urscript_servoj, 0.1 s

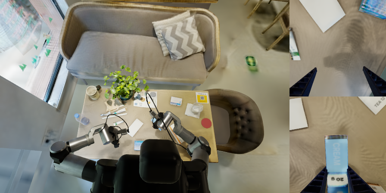R joints -40 -28 41 -103 -38 92 -77, 357 -71 82, 19 18 -97, 69 -73 0, 37. L joints -29 80 -54 -130 59 62 99, 230 250 92, 5 -16 -99, -95 -33 0, 95. Camera 69 32 1355, 38 1 -92, 3 -100 0
servoj([-0.7021, -0.4866, 0.7139, -1.8020, -0.6598, 1.6021, -1.3444]) # right
rq_move(163) # right
servoj([-0.5079, 1.3996, -0.9440, -2.2728, 1.0304, 1.0788, 1.7292]) # left
rq_move(22) # left

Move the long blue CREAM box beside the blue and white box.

servoj([-0.6910, -0.5179, 0.7742, -1.8804, -0.6803, 1.5962, -1.3591]) # right
rq_move(174) # right
